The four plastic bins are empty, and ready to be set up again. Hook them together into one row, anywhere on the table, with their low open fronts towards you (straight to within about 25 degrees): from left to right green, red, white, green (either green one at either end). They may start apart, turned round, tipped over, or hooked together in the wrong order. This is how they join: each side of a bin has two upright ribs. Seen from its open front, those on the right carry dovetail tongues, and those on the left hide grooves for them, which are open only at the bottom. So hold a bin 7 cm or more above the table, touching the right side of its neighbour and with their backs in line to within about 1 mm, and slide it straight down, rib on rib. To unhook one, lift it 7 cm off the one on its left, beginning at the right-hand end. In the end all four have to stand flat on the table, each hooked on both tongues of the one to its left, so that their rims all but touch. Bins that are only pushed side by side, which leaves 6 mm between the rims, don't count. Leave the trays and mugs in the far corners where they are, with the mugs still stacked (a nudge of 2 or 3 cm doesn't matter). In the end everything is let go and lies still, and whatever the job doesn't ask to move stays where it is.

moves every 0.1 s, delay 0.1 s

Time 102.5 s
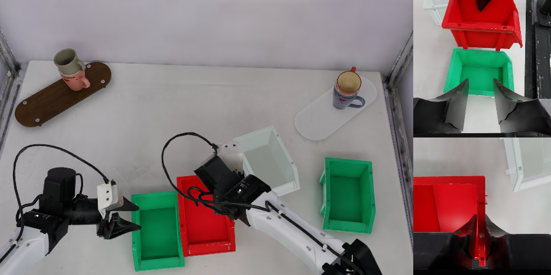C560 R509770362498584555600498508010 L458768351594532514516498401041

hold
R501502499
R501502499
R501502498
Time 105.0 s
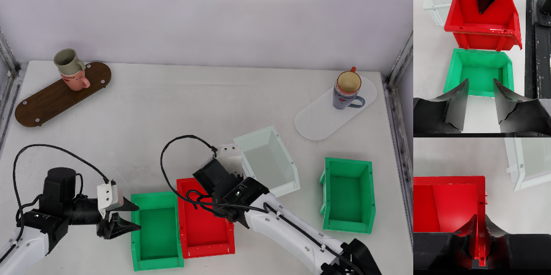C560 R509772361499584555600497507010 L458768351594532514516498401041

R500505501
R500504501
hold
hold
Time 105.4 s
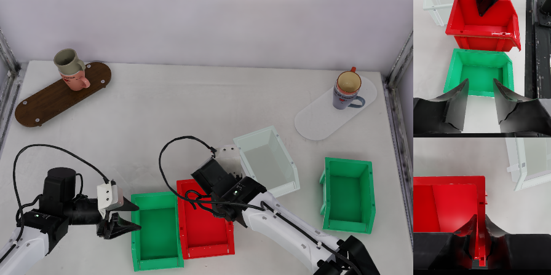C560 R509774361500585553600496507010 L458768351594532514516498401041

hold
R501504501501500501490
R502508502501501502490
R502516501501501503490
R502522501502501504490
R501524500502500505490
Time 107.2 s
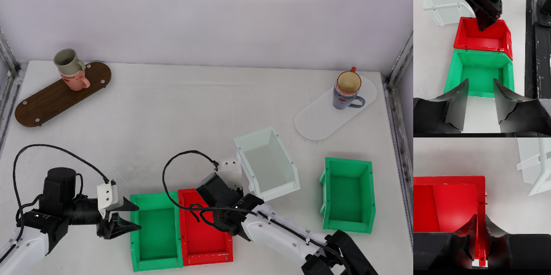C560 R509788361497583556600499507010 L458768351594532514516498401041

R503508499499500500533
R503508499498500500529
R503506499
R503506499
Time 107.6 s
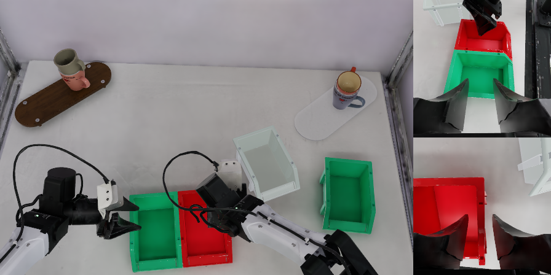C560 R509789361496583556600500507042 L458768351594532514516498401041

R503505499
R502504498
R500502498
R499501498
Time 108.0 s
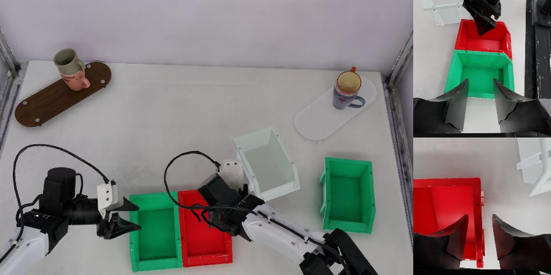C560 R509790361497583555600500506042 L458768351594532514516498401041

hold
hold
hold
hold
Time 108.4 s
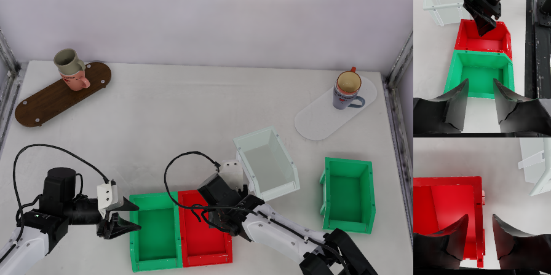C560 R509790361496583555600500506042 L458768351594532514516498401041

R500494499 L509500501
R501489497 L517500501500501501500
R501480495 L531501504
R501470493 L539502507500501502500
R499465494 L537501512
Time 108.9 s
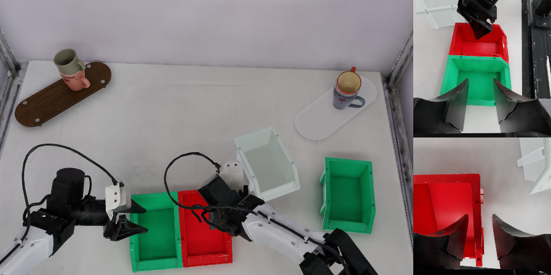C560 R510790360497585553600499506042 L464769349594533510511497401041

R499457498503500502500 L538497516503497500500
R500456498503500502500 L541491520505495499500
R502461496 L539489520505496498500
R509465505500498500500 L536489519505496497500
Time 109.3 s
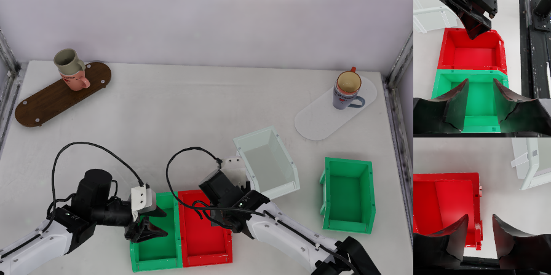C560 R510782359497584554600500506042 L476772348593536505508494400041

R517468513499496500500 L531489519505495496500
R524475524498494499500 L521489518505495496500
R529481531498493499500 L514489515505495497500
R524486528498491499500 L507488513505496497500
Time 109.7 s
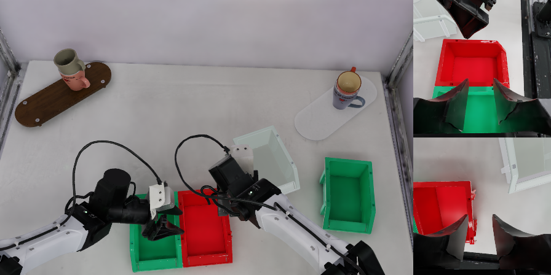C560 R517775365496585553600500507042 L484772350594535506508495400041

R521491529497489499500 L505488513504496497500
R521494531497487499500 L504489511504497498500
R521493532497488499500 L504489511504497498500
R522492534498488499500 L504491509504498498500
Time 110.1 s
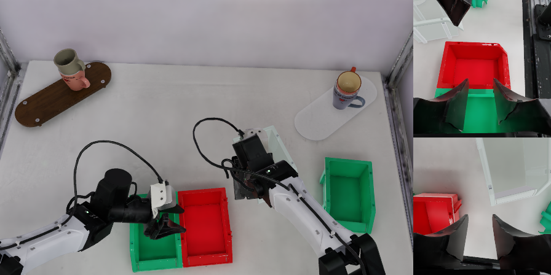C560 R525775373495587550599500512042 L485771351594534508510496401041

R521491535498487500500 L502495506503499499500
R520491533498487500500 L501499502
R522492534498488500500
R522493533497488499500
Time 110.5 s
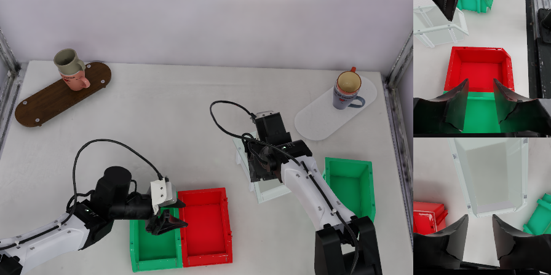C560 R534776384492588547598499518042 L485769353594532511512499401041

R521493531497488500500
R519493528497489500500
R516493522498490500500
R512492517498491500500
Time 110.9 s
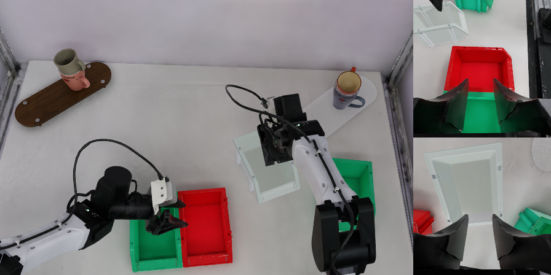C560 R543776395490589544597499525042 L486769353594533511512499401041

R508492513498492500500
R506492511499493501500
R503493507499495501500
R502493505499495501500
